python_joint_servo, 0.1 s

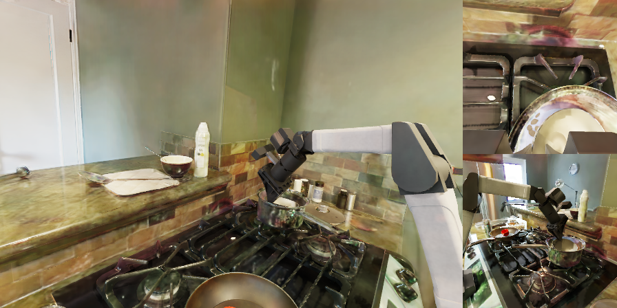R joints -18 115 105 -42 -2 -17, 474 -157 142, 59 -15 -79, -4 -99 15, 16. Camera 150 488 432, 61 -77 -20, -77 -64 8
arm.servo_j([-0.306, 2.013, 1.828, -0.734, -0.039, -0.303])
arm.gripper.move(0.016)

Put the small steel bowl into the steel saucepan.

arm.servo_j([-0.310, 2.031, 2.053, -0.940, -0.049, -0.313])
